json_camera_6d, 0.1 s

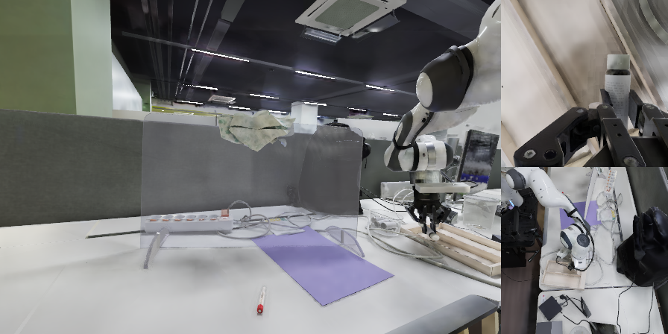R 656 233 754, 3 100 -6, -95 5 30, 22. Camera 330, 5 -99 -12
{"arm": {"position": [0.656, 0.233, 0.754], "rotation": [-0.301, -0.046, -0.952, -0.953, 0.049, 0.299], "gripper": 0.022}}

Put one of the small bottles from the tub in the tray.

{"arm": {"position": [0.661, 0.245, 0.765], "rotation": [-0.283, -0.022, -0.959, -0.959, 0.035, 0.282], "gripper": 0.000}}
